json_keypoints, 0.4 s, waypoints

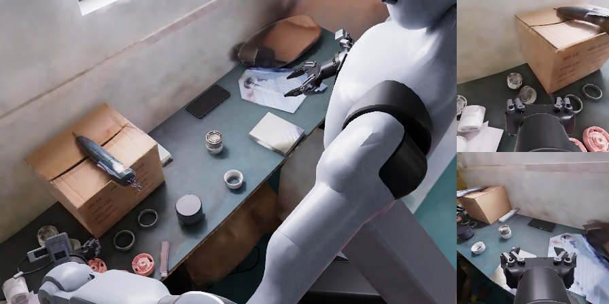R 297 -334 189, 79 20 -58, 24 -97 -1, 90. L 614 350 68, 54 -53 -65, -68 -74 3, 68. Camera 36 691 1018, 28 -62 -74, -91 -41 0
{"right": {"points": [202.6, -358.1, 258.0, 284.5, -280.9, 189.2, 310.5, -387.6, 188.0]}, "left": {"points": [549.2, 413.0, 146.1, 584.4, 317.4, 69.0, 643.9, 382.2, 66.1]}}

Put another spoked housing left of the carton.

{"left": {"points": [445.7, 290.0, 172.6, 474.1, 191.2, 96.2, 539.0, 253.2, 93.0]}}
